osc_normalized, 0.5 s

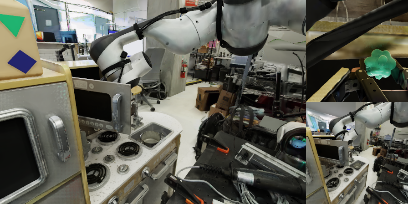R 843 106 269, 77 30 -56, -32 95 7, 40. Camera 202 413 511, 59 -72 -36, -76 -65 5

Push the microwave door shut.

[-0.001, -0.001, 0.001, 0.003, 0.006, 0.002, -0.46]
